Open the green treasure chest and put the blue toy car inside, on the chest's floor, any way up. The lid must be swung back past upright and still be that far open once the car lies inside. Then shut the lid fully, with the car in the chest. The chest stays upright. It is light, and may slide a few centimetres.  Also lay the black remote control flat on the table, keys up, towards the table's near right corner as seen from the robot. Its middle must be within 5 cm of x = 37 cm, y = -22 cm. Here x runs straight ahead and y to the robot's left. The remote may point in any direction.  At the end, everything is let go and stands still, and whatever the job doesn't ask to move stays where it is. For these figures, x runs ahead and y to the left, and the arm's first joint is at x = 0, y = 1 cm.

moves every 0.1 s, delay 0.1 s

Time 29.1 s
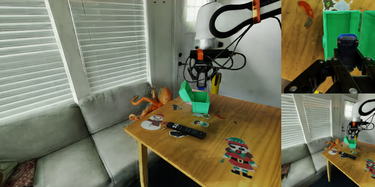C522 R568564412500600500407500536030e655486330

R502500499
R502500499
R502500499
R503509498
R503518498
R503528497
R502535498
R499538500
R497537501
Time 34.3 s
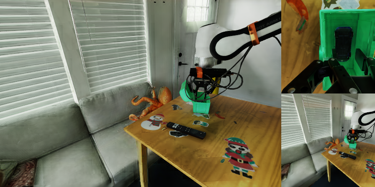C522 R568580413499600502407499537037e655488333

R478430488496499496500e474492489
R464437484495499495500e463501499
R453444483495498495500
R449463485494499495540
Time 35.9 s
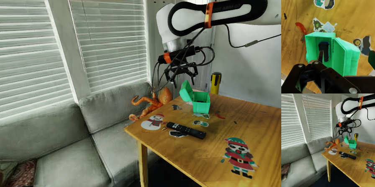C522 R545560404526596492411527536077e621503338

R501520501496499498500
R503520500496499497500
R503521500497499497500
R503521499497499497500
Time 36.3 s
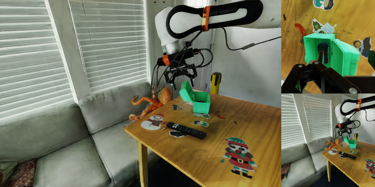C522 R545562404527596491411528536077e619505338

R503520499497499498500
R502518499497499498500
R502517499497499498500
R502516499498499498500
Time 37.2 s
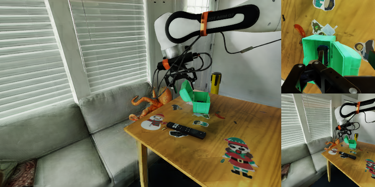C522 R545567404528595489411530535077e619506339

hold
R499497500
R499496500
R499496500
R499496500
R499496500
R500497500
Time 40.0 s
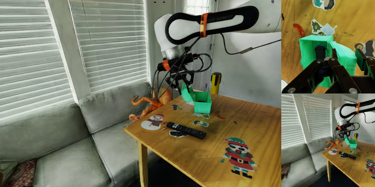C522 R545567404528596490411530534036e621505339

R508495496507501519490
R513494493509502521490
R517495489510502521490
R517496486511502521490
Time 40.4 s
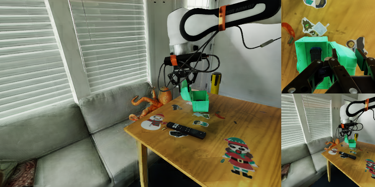C522 R545566406508600495407509535036e635496337

R517498485511501521490
R517499484511501521490
R516500485511501521490e526458436
R515501485511501520490e518463436
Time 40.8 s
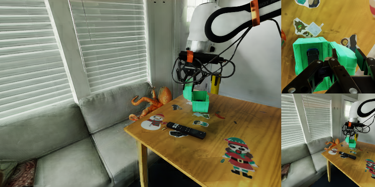C522 R549564405483598504408483535036e652484327

R515502486511501520490
R514503486511502519490
R512504487511501519490
R511506488510501520490
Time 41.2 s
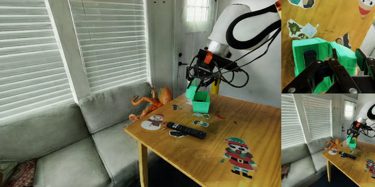C522 R553563403460591514416458533036e661476314

R511506489509500521490
R510507489507499519490
R508506487504498515490
R506506488502497510490
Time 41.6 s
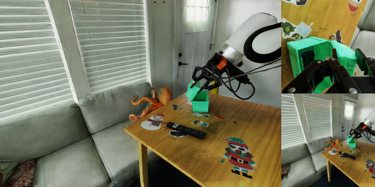C522 R555563402444579525427439529036e671477312

R504506489500498506490
R508510488499498502530
R513515487499498500530
R518516485498498499540
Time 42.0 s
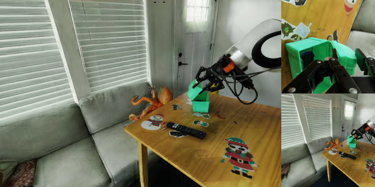C522 R558565401438574526432432527040e677479313

R517508489500498500536
R511494496502499502526
R505487500502499502517
R505487500502499502507
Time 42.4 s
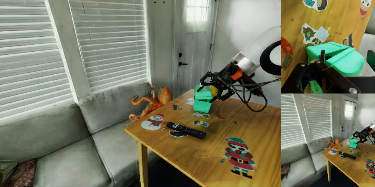C522 R564571397439575524430434529076e681480312

R503485500
R503484500
R503482500
R502479500502499501500
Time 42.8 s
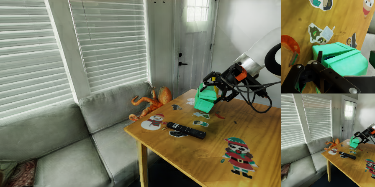C522 R567572396439576523430435529080e684480310

R500477502503498502500
R496475505503499502500
R494475507503499503500
R492475507503499502500
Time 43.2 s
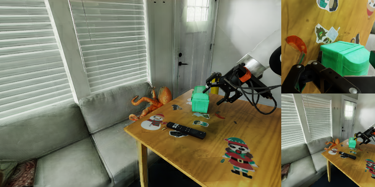C522 R569573394440576523430435529080e685480309

R492475508503499502500
R492475508503499502500
R493478509502499502500
R496484508
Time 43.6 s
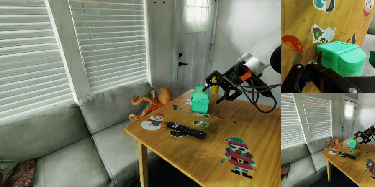C522 R568570394439575524430434527080e686480308

R498491505
R499496502
hold
R499502499
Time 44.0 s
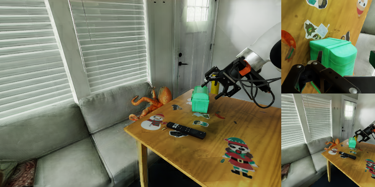C522 R568566396437574524431433527080e687481308

R499502499
R499502499
R499502499
R499502499
R499502500
R499502500
R499502500
R500502500
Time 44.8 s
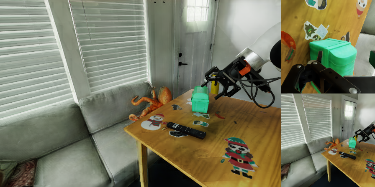C522 R567566396437574524431433527080e687481308

R501502501
R501502501
R501502501
hold
hold
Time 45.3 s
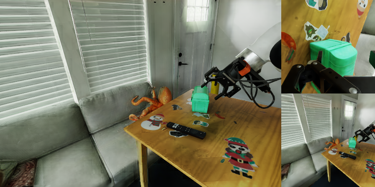C522 R567567396438575524430433527080e687481308

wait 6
R500488500498500496500
R502478499496500491500
R499474496495498486500
R498473495495496482500
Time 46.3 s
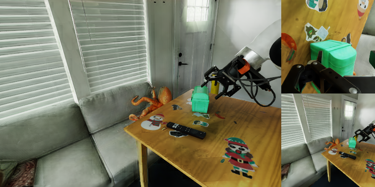C522 R567565395440577522428436528080e686480307

R495484492498490482500
R493494491501484483500
R489503489503479485500
R486507486504476487500
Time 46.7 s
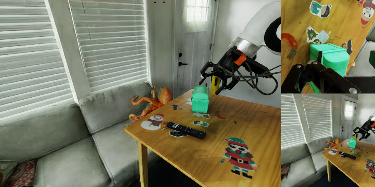C522 R564561391450586514417448522080e681477305

R484509486504474488500
R484510486504473488500
R484510486504473488500
R484509486504473488500
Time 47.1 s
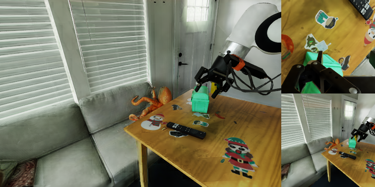C522 R558565385457590507410457499080e675477309

R484509486504473488500
R484510487504473487500
R484510487505473487507
R484510487505473487507
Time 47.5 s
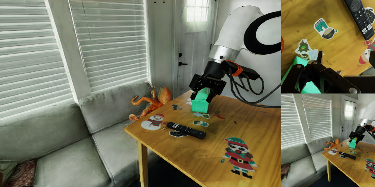C522 R552569379465594501409467474081e668477313

R485510487505472487505
R486510487504472487500
R486510486504472487500
R486511486504473487500
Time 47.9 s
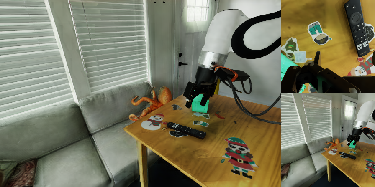C522 R545573373476597498416478450087e659477315

R486511485503473487500
R488511486503474488500
R494508490501480490500e480505508
R496508491500482491500e484506509
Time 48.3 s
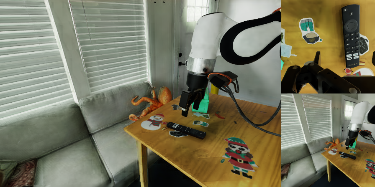C522 R538576368486599499428490431087e651478318

R498508493500483492500
R499509493500484492500
R499509492499485493500
R501508493497489494500
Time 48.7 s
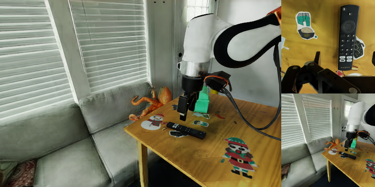C522 R535577366492600502438497422087e647479319

R501509494497490495500
R501509494496490495500
R501511493496489494500
R500511492496488494500
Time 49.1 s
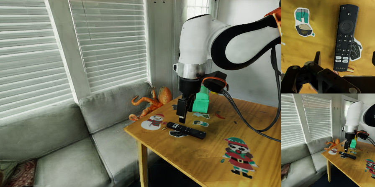C522 R534578365495600503444500417087e644479320

R501510493496490495500
R503509495496493496500
R505508497496495497500
R507507498496496497500
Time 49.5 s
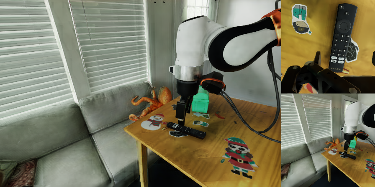C522 R532579363497600504448502414087e643480321

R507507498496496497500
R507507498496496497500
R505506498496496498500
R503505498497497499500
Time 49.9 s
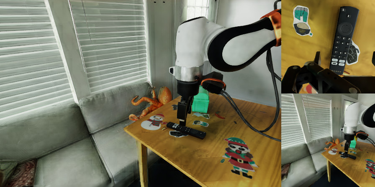C522 R534580363499600502450501413087e643481322

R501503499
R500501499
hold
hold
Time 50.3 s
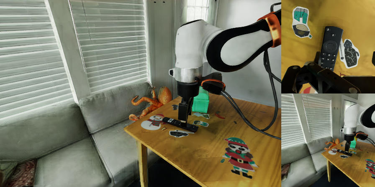C522 R534581363500600499452499412087e643482324

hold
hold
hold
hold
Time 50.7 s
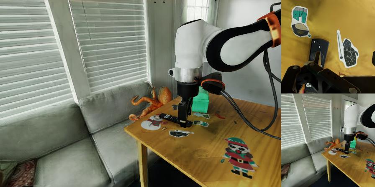C522 R534581363499600499452499412087e643482324

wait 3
R499499511501504499500
R496499521501507499500
R492499532500510499500
R489500534499511500500
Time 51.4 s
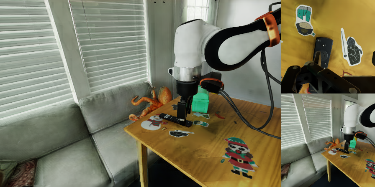C522 R534580366500600501450501414087e642483325

R487502531498511501500
R486506525497510501500
R487508520497508501500
R489509513497506501500
